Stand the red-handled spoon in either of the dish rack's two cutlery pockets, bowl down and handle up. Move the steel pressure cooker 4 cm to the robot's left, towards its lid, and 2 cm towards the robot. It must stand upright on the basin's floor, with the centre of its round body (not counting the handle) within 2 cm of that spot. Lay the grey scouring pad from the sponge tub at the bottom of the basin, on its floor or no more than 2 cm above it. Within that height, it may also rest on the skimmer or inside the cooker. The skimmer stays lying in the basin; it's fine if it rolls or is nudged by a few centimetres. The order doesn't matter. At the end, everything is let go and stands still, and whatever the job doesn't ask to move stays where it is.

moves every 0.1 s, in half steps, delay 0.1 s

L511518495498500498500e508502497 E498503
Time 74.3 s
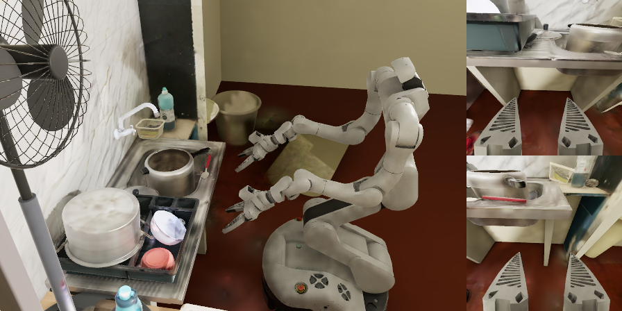C535 R509828698426566513510492599119e650762671 L491819589428567515514493599119e637762556 E500533

L550562476495500493500e533506486
L603620454490500483500e567508472
L661670431485502476500e598508460
L710696417482504470500e621500451
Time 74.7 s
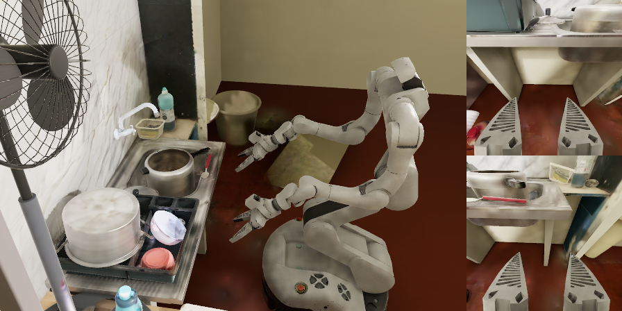C535 R509827698426566513510492599119e650762671 L507838581434574511514498599119e647763552 E500533

L646628444489502479500e581498468
L668624440487504477500e587488466
L722640421485506474500e611476455
L676610441489504477500e585480466
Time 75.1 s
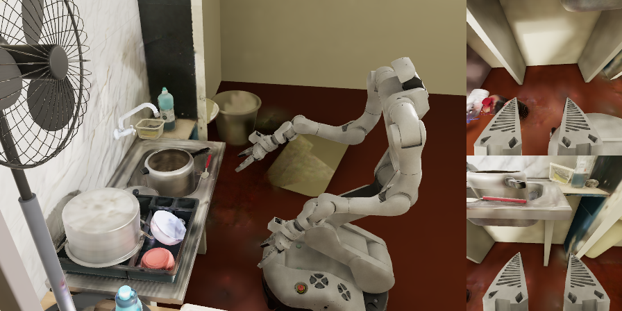C535 R509827698426566513510492599119e650762671 L537862570445583506516504599119e663762546 E500533

L682594442489506477500e581472466
L712592433487508475500e592460461
L745594425487508471500e600452458
L701566442491508477500e577456467
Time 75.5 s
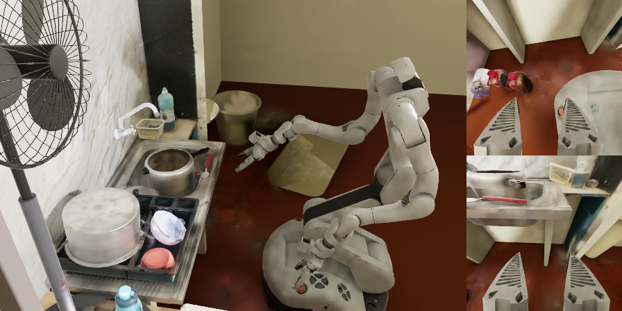C535 R509827698426566513510492599119e650762671 L576882557459591501521509597119e680756539 E500533

L629536465494506485500e546470479
L557516485497502492500e519486492
L514504496
hold
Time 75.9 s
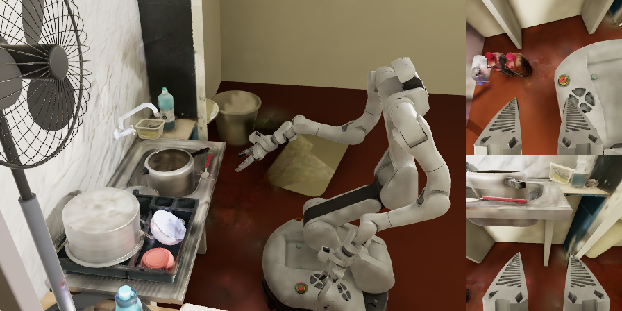C535 R509827698426566513510492599119e650762671 L598889551468595498525510596119e689751535 E500533

hold
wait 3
R515482504502494496477
R531462508505488489477
R548438514506480483489
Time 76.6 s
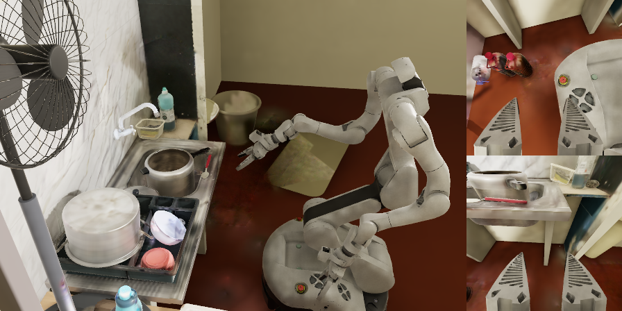C535 R511825698427568512508491599100e650762674 L598889551468595498525510596119e689751535 E500533

R555420522508474481500
R543412539510470485500
R522444532509484487500
R519446542510486485500e467420697
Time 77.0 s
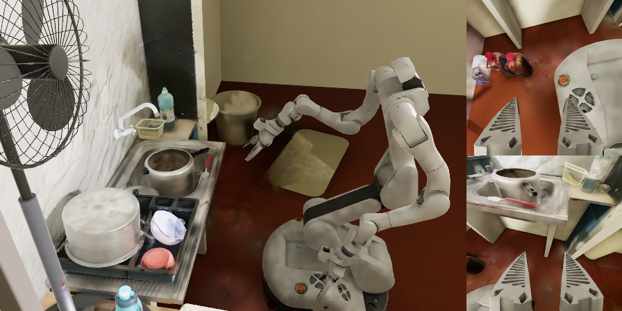C535 R521812701434575502489488599093e648760692 L598889551468595498525510596119e689751535 E500533

R521434558514480478500e450370725
R525412590517472472500e435330731
R524394622521468469500e429296718
R513404629518482480500e450330659
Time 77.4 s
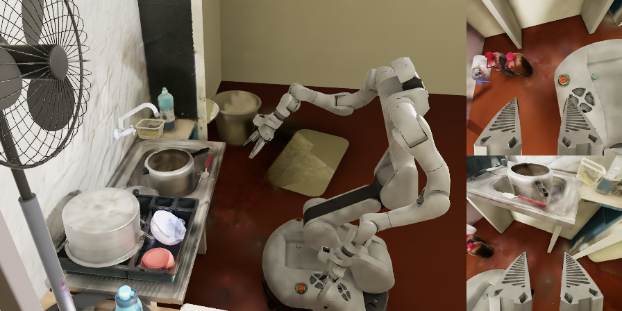C535 R526805701446584492467487594093e642744720 L598889551468595498525510596119e689751535 E500533

R500396635516488484500e461340611
R494406601514482484500
R481392593513478486500
R480386583511476489500
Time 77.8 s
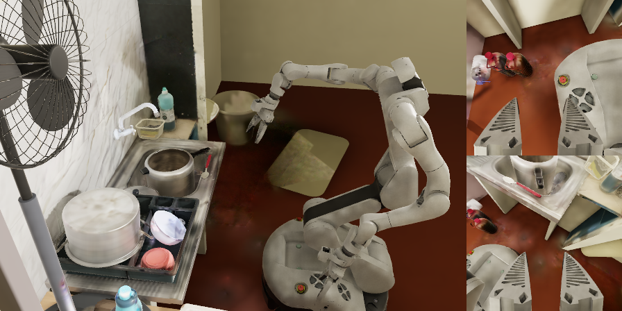C535 R531794719459591494454486588093e634719738 L598889551468595498525510596119e689751535 E500533

R479382577509474489500
R478382573507474489500
R480386569507472487500
R476418537505484495500
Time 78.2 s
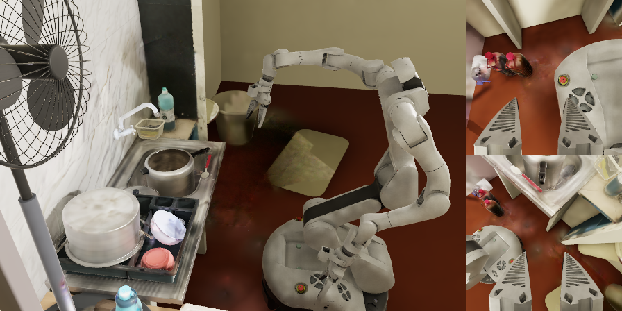C535 R533778735474596493437489577093e627702742 L598889551468595498525510596119e689751535 E500533

R475452509502496504500
R492488499
R498496502
R498496502
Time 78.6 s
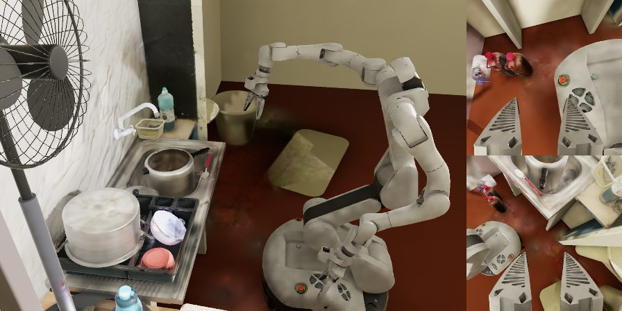C535 R530770738475597493433488573093e624696741 L598889551468595498525510596119e689751535 E500533

R498496502
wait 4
B505500500
B510500501
B515500501
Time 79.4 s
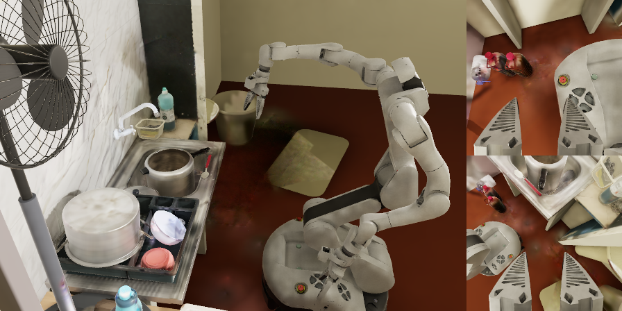C535 R530770738475596493433487573093e623696741 L598889551468595498525510596119e689751535 E500533

B519501501
B521501502
B522501502
B522501502
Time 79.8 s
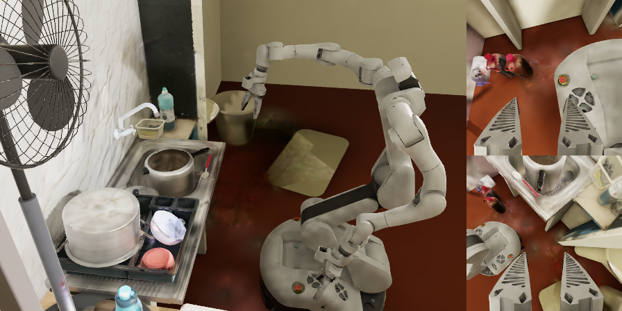C535 R525770739475596493433487573093e619696741 L593889551468595498525510596119e685751535 E500533

B522501501
B522502501
B522502502
B522502502
